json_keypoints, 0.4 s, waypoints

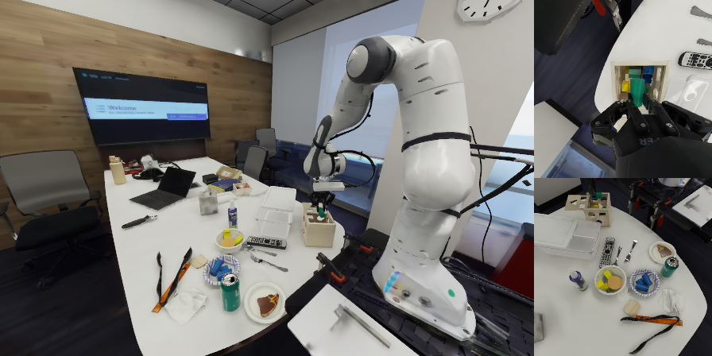R 406 -204 181, -6 -5 -100, 69 72 -8, 29. Camera -32 574 650, 70 -63 -34, -66 -75 2
{"arm": {"points": [414.1, -198.1, 300.7, 389.3, -221.8, 183.1, 423.4, -186.6, 179.1]}}

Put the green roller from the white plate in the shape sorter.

{"arm": {"points": [421.8, -205.1, 309.9, 411.3, -219.0, 190.7, 425.1, -204.4, 189.5]}}
